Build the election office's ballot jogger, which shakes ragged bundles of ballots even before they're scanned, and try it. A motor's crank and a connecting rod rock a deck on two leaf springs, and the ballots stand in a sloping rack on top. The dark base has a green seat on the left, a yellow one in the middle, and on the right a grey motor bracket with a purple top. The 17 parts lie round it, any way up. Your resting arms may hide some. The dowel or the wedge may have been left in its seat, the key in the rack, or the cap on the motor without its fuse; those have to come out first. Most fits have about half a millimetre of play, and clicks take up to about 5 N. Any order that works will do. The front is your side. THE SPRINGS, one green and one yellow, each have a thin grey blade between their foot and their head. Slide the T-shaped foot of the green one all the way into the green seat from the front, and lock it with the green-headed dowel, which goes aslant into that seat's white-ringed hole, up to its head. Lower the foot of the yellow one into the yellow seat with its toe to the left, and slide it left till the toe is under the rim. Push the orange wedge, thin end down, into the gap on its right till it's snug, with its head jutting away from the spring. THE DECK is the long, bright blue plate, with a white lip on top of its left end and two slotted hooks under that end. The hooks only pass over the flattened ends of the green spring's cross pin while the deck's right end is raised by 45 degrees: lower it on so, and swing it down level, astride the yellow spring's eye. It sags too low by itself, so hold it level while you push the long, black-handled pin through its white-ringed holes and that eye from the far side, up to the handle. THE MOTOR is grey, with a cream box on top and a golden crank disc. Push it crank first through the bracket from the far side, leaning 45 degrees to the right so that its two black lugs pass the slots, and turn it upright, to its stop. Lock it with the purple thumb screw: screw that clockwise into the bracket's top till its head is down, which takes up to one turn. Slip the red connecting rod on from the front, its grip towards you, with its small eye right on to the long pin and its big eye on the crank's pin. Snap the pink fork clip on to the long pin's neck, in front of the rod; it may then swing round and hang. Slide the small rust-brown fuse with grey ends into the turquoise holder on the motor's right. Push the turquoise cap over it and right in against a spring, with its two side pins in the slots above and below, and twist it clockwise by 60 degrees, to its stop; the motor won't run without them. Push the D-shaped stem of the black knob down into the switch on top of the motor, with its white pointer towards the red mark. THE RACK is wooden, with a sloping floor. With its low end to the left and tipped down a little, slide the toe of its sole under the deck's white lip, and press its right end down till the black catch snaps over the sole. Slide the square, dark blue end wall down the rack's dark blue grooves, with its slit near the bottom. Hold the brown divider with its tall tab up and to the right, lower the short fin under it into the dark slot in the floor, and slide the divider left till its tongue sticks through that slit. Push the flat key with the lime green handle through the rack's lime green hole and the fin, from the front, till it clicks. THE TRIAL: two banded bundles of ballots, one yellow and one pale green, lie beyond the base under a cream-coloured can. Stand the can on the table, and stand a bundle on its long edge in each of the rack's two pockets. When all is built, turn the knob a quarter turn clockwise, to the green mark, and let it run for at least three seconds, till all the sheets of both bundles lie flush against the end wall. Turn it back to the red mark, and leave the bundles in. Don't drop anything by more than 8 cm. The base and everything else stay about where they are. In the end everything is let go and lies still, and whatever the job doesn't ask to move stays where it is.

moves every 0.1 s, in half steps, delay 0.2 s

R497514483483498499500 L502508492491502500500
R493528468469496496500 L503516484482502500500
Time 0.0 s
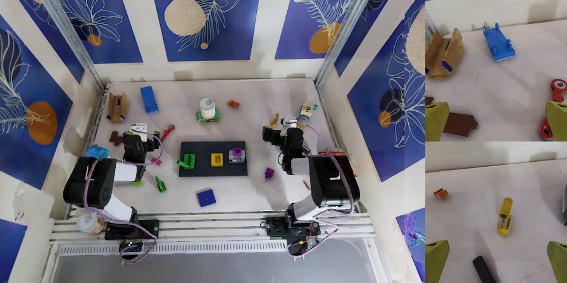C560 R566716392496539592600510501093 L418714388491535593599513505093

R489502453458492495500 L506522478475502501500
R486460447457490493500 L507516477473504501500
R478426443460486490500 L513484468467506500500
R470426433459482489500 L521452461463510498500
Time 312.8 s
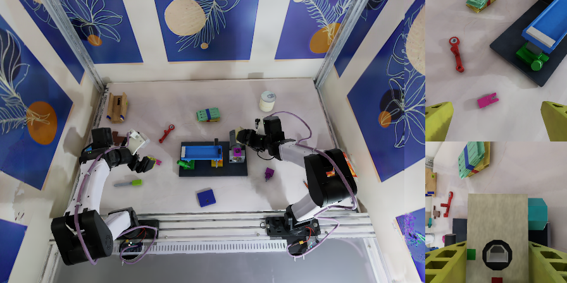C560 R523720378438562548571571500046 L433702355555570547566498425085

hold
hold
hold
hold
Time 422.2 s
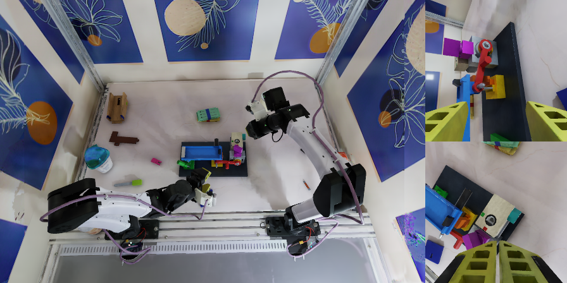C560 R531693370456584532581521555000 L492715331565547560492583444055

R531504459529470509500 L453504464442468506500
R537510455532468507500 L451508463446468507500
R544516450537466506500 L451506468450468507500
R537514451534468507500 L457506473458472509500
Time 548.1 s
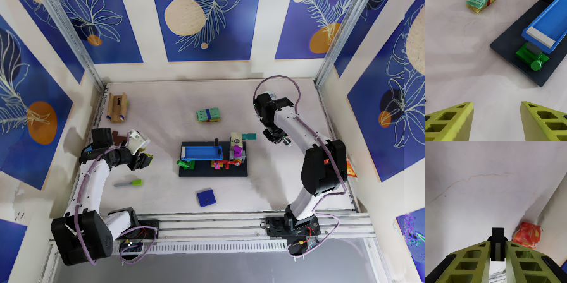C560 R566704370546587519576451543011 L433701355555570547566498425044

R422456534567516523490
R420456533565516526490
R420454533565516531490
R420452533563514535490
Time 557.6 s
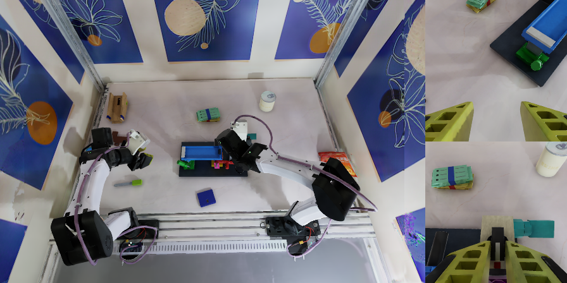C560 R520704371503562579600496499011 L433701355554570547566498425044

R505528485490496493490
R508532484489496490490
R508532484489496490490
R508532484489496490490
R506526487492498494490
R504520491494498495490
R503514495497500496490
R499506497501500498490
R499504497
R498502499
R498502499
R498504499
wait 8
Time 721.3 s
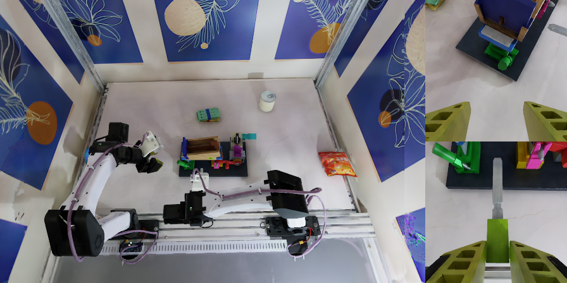C560 R484714316500578562600501499019 L445702348558577526546496411050

R548464521516504494490 L547502498512530484500
R544464519513502495490 L542502496511526485500
R542464518513500495490 L532496498509520486500
R536466522512500494490 L529496496505516489500
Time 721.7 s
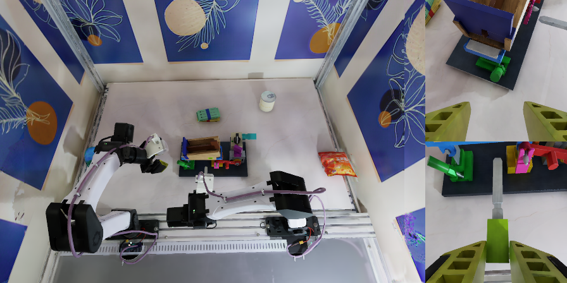C560 R487713317501576565600503495019 L450704348564574522535498406050

R532468526510500494490 L528500493502514490500
R529470527510498494490 L527504491500514491500
R531470528510500494490 L524502491500512491500
R531470528510500494490 L520498496500510491500
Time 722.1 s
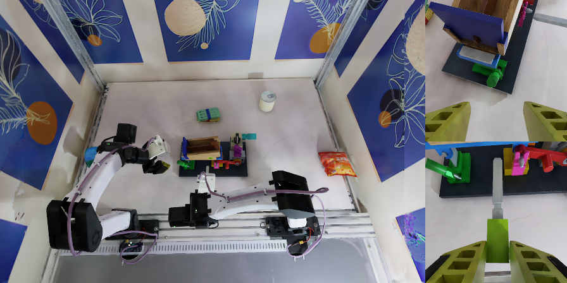C560 R488712318501575566600503495019 L452704347566573520530500405050

R529468523509500495490 L517496497501510489500
R526468519509498495490 L517496497501510489500
R525468516509498495490 L517494497501508489500
R526468515511498496490 L517492497502508490500
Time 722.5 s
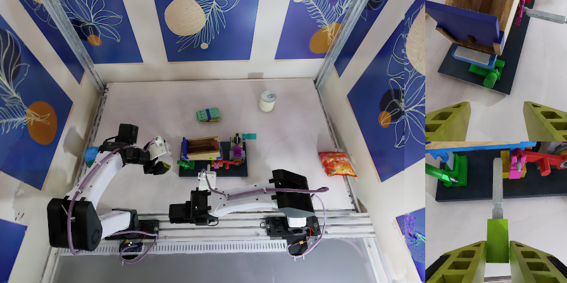C560 R489713319503575566600502494019 L453705347566573519528499404050

R526468515511498496490 L512494497502506492500
R526468515511498496490 L510496498501504494500
R522472515508498497490 L505500498
R519482511505498494490
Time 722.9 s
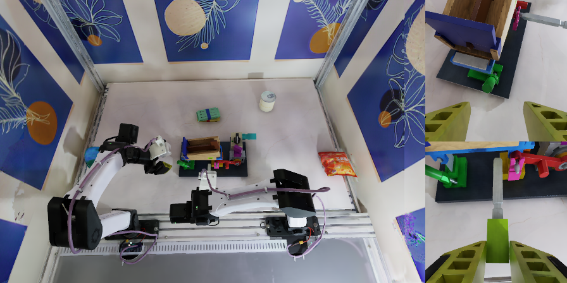C560 R490712320502575567600503494019 L454704347569570518526499403050

R517494506504500491490
R513502502502500492490
R509504500501500494490
R504506497
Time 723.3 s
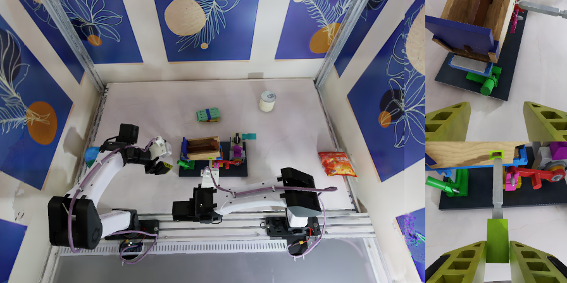C560 R491708322501572569600503495019 L455704346570569517525498403050

R501504498
R499504497
R499504497
R498504499
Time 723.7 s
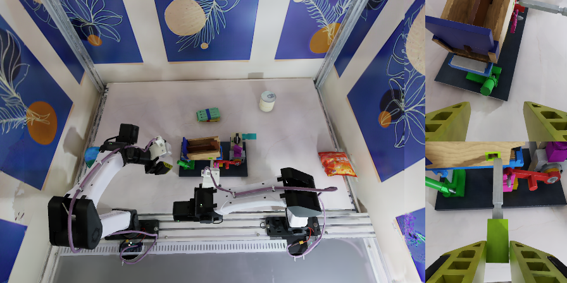C560 R493708322503572569600501495019 L455704346570569517525498403050

R498504499
R498504499
R498504499
R498504499
R498504499
R498504499
R496504505498496499490
R494504508497494496490
R496504509496492498490
R498504510498494499490
R495502506
R489498504497496507490
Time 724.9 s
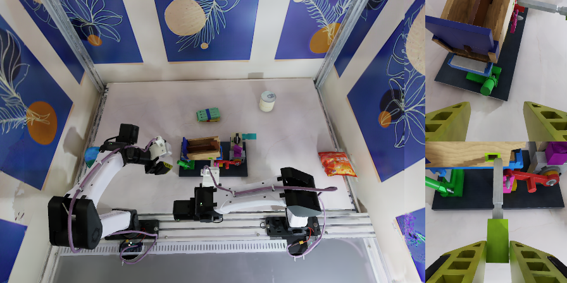C560 R493708323504572569600497497019 L455704346570569517525498403050

R486496502498498510490
R488496501498498510490
R487494500498498510490
R487494500498498510490
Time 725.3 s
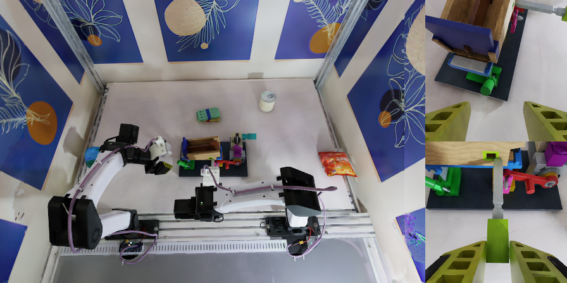C560 R494709323505572569600495498019 L455704346570569517525498403050

R489492499498500510490
R494492499498500508490
R496494498497500505490
R498494499
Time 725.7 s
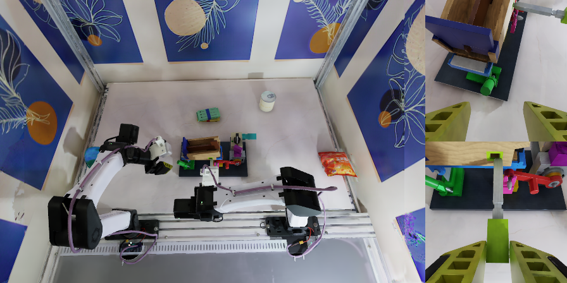C560 R493709323503572569600497498019 L455704346570569517525498403050

hold
hold
hold
hold
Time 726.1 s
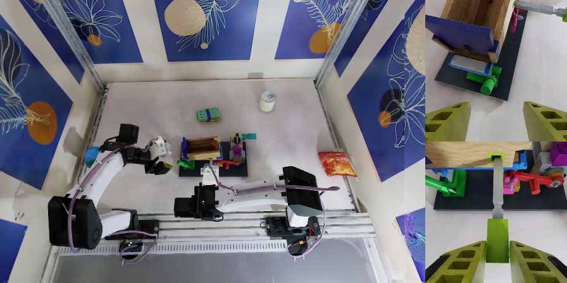C560 R492709323502573569600499498019 L455704346570569517525498403050

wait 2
R499500502
R498500504
R497500505
R496500505
R496500505
R495498506
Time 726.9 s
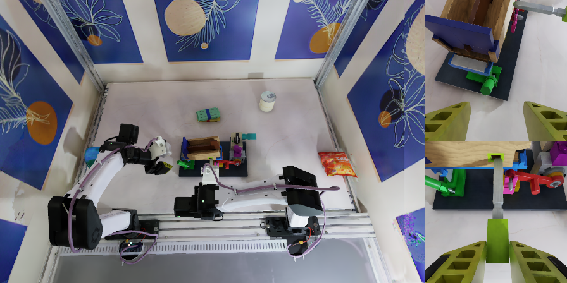C560 R493709324502573568600499498019 L455705346570569517525498403050

R497498507
R497498507
R497498507
R498498510
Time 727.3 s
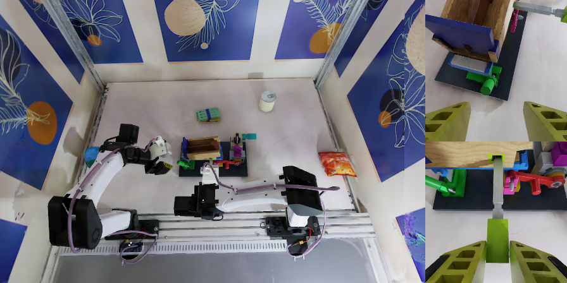C560 R492709324502573568600499499019 L455705346570569517525498403050

R498498510
R497498512
R497500512
R498500513
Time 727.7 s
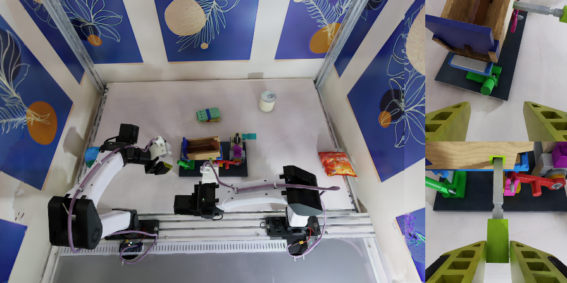C560 R492709325502573568600499499019 L455705346570569517525498403050

R498500513
R499500511
R501502507
R500502504
